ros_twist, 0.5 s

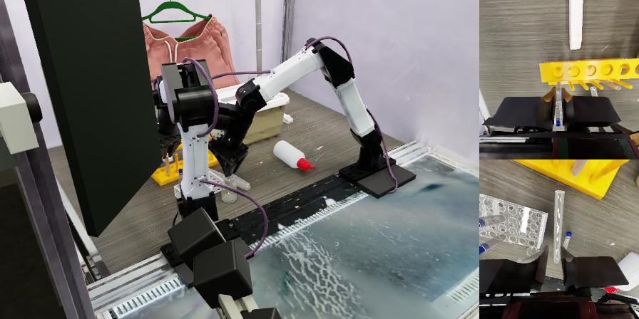R 196 95 49, 38 16 -91, 39 -92 0, 27. L 328 238 96, 54 0 -84, 0 -100 0, 12. Camera -684 659 723, 71 -48 -52, -57 -82 0

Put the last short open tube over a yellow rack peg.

right_twist: {linear: {x: 0.005, y: 0.001, z: 0.001}, angular: {x: 0.00, y: 0.01, z: -0.02}}
right_gripper: {position: 0.026}
left_twist: {linear: {x: 0.000, y: 0.003, z: -0.001}, angular: {x: 0.00, y: 0.01, z: 0.02}}
left_gripper: {position: 0.000}
